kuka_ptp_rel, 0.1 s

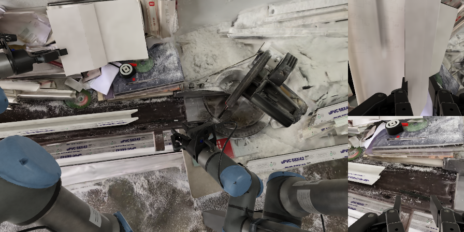R joints -24 -86 -155 14 60 40, 397 -56 153, 69 36 -63, 31 -93 -19, 40. L joints -57 -119 -95 -65 24 56, 716 323 199, 44 -81 -40, -51 -59 63, 30. Camera 178 51 1021, 29 -11 -95, -14 -99 7

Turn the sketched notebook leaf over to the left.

R: GRIP(40.0)
L: PTP_REL {A1 0.64, A2 -0.18, A3 0.70, A4 -1.93, A5 0.14, A6 1.60}
L: GRIP(59.7)
